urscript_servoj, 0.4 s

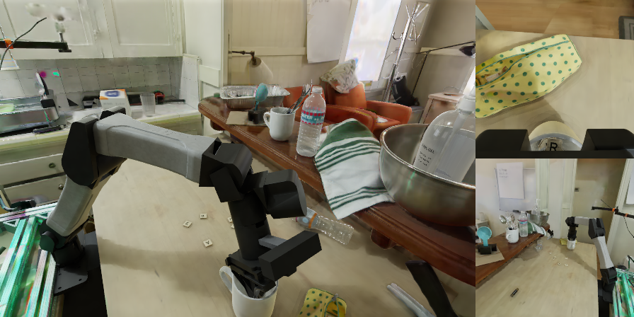R joints -47 126 119 -59 19 36, 311 -380 65, 1 -49 -87, -100 -5 1, 16. Camera 125 -590 488, 48 74 -47, 85 -53 3
servoj([-0.8225, 2.2031, 2.0724, -1.0338, 0.3296, 0.6274])
rq_move(201)

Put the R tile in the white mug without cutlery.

servoj([-0.8215, 2.1974, 2.0814, -1.0367, 0.3303, 0.6270])
rq_move(225)
